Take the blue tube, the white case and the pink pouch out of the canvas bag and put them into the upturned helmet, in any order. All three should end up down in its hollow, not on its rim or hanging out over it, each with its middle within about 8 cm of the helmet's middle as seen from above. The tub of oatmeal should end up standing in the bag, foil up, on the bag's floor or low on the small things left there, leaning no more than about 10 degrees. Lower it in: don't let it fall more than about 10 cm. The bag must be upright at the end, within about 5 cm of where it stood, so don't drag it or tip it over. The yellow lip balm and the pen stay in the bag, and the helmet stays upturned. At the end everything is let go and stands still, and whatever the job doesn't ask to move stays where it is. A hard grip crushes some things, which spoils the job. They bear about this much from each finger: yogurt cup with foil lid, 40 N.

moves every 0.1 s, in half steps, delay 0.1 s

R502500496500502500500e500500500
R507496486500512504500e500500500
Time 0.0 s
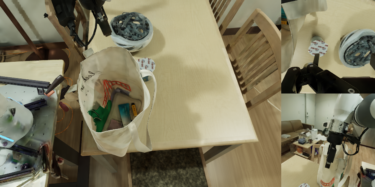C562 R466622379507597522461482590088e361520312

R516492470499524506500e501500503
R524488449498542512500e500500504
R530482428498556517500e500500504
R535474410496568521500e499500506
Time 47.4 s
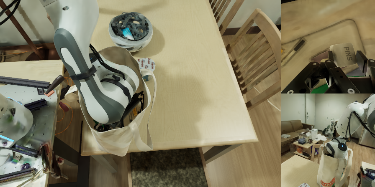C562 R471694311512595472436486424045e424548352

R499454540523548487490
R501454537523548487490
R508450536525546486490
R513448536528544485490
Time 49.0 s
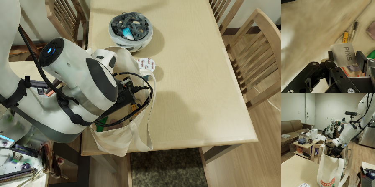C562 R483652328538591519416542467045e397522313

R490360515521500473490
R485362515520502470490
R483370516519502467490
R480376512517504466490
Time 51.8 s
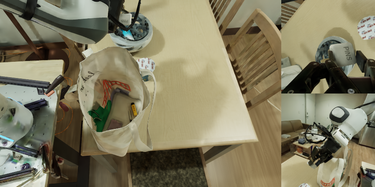C562 R484626392546577544471560425045e390520319

R527556588479472498490
R523550577483476498490
R524556580481478497490
R523560582479478496490
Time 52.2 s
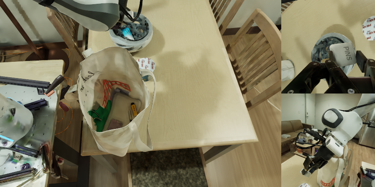C562 R484631401544579542479555419044e395523328

R525566587478476495490
R525558574480480494490
R525564574480482494490
R524570575480484494490
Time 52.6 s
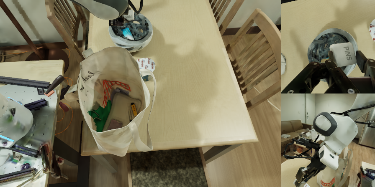C562 R485638410542581540490548413044e399526338

R521574581479482493490
R521564569482486495490
R521570569482486495490
R521576567480486494490
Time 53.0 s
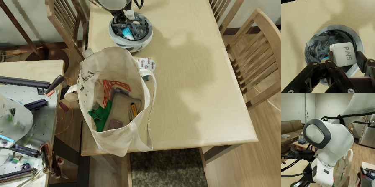C562 R485646420542583537499542409044e402532349

R522582570479484493490
R521570560480486494490
R519578564481486493490
R519582564481484493490
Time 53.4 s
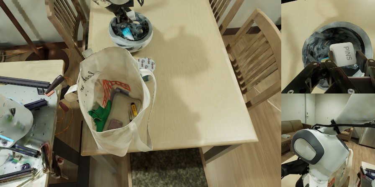C562 R486656429542584534508534406044e403539360

R519590564480484492490
R520578553481486493490
R519586550481486493490
R519592550481484493490
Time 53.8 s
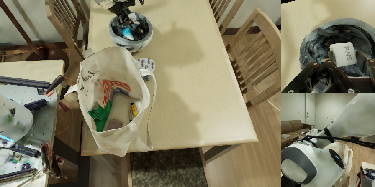C562 R486665435543584532516527405044e404548369

R521600551480484492490
R518586543483486494490
R518594543484486492490
R517596540484484492490
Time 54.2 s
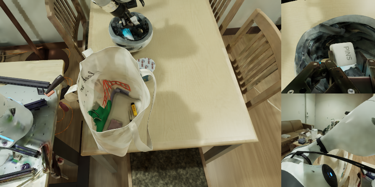C562 R488674440544585530522522405044e405556375

R517596538484484492490
R513580531487486495490
R510574528487488495490
R510566525488488496490
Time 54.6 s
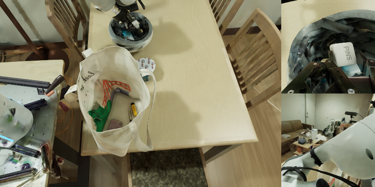C562 R489685444546584528528517405044e406565380

R508562524488490496490
R506558519488490496490
R503552515490492497490
R501548512490492497490
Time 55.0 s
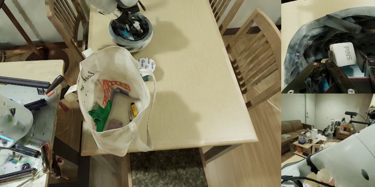C562 R490689446546584528530514406044e407569382

R500544509492492498490
R500542509492492498490
R501544507490492497490
R500544509490492497490
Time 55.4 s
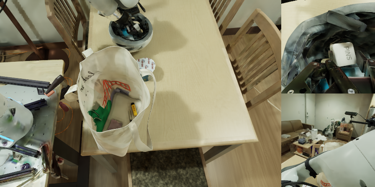C562 R490692447547584528532513406044e407572383

R498540508492492498490
R499536506492494498490
R498530504494494499490
R498526504494496499490
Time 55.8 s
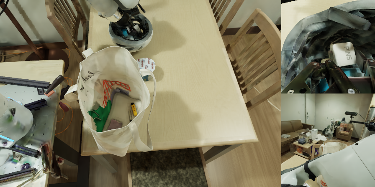C562 R490693447547584527533512406044e407574384

R498526504494496499490
R498526504494496499490
R498524504494496499490
R497520501495498502490
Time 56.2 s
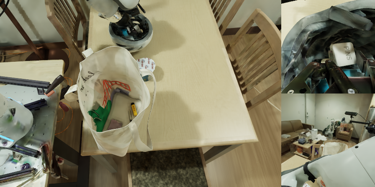C562 R491696448548584527535510407044e407576385

R496510500
R498502499
R500496500
R501494498
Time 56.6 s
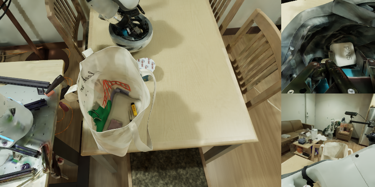C562 R490697448547585526535508407044e407578386

R499496497
hold
hold
hold
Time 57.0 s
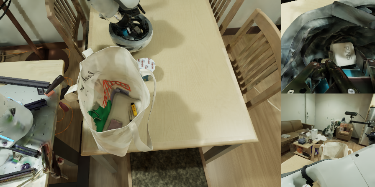C562 R491697448547585525534509406044e407579386

hold
hold
hold
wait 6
R499496502
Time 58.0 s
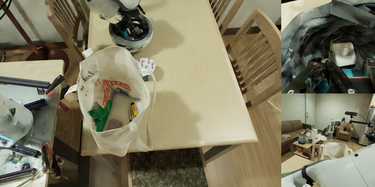C562 R490697447546585525534509406044e407578386

R499496502501498498517
R500496500501498498517
R502496501501498498517
R504498502501498498510
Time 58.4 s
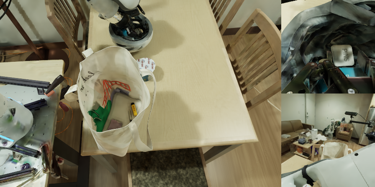C562 R490697448546585525534510406059e407578386

R504500500
hold
hold
hold
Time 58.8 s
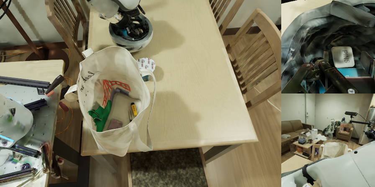C562 R490697447546585526534510407061e407577385

hold
hold
hold
hold
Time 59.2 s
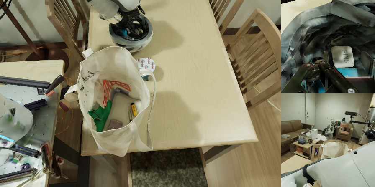C562 R490697447547585526535510407061e407576385

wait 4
R500486496504506502500
R499472488509512505500
R501444480519522507500
R504422475528532512500
R505408469535540516460
R504402466538544517460
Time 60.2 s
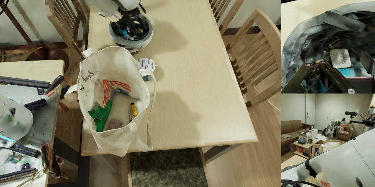C562 R492687445546583530523522405053e409567379

R503408463540548518460
R500418462540548518460
R497430462540550518462
R494438463539550520471
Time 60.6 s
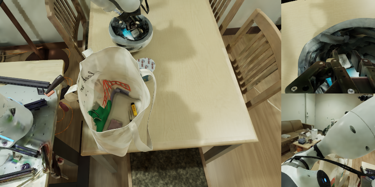C562 R493674441546581536502540408015e413554369

R495446461539550520480
R498448461537552519490
R500452457536552521500
R501456455535554520500
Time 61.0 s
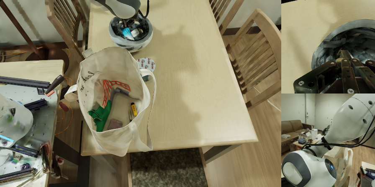C562 R493667438547578540482553417000e415546359

R499458454535554520500
R498460452535554520500e499454432
R496462451534556522500e494456434
R498462447534556522500
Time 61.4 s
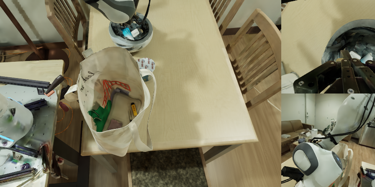C562 R492660433550576542461563433000e414539350

R501462442531558523500
R499462441531558523500
R498460443529558522500
R495458444528558524500
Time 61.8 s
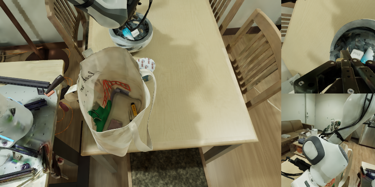C562 R492654426552575540441566453000e412534343

R496458442528560524500
R499458436527560525500
R498458434526560524500
R497456436525558526500
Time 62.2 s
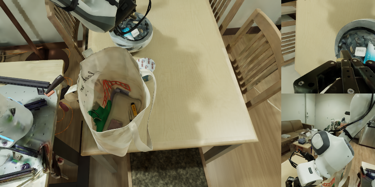C562 R491648419554576536425563479000e406529337

R494456438523554525500
R493454436523552525500
R492454433521552524500
R493454431520552526500
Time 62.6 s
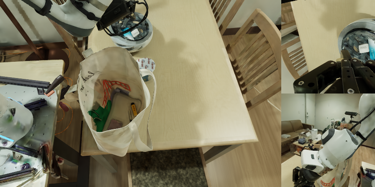C562 R490641411552580530415552509000e397524330

R495454427520552526500
R494454425520552526500
R494454425518552525500
R493452427519552524500
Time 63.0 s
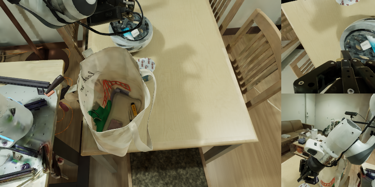C562 R489636403549584526414541531000e390521324

R492450433521552524500
R493450436521552524500
R495450436521554524500
R496452437522554523500
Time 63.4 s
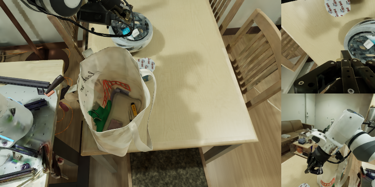C562 R486630393544587520420528553000e381519317

R498452438524556524500
R496454442526558524500
R495456444526560524500
R496456446526560524500
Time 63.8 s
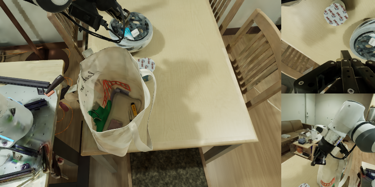C562 R485625383539590517433516572000e374519311

R496458446525560522500
R499460445525560522500
R500462444523562521500
R503464443522562523500
